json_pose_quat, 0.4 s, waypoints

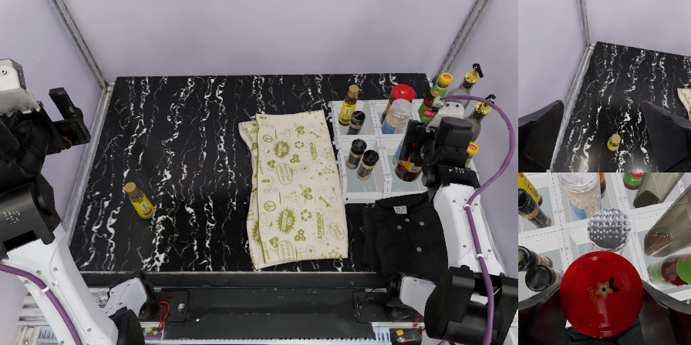R 345 -375 187, 83 -17 -53, -20 -98 1, 66. L 230 380 462, 96 21 -20, 22 -98 1, 86. Camera -177 6 953, 51 2 -86, 0 -100 -2
{"right": {"position": [0.345, -0.375, 0.187], "rotation": [0.051, 0.869, -0.084, 0.485], "gripper": 0.066}, "left": {"position": [0.230, 0.380, 0.462], "rotation": [0.067, -0.770, -0.086, -0.629], "gripper": 0.086}}

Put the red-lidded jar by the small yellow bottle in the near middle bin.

{"right": {"position": [0.347, -0.376, 0.142], "rotation": [0.055, 0.865, -0.085, 0.491], "gripper": 0.025}, "left": {"rotation": [0.070, -0.772, -0.090, -0.625]}}
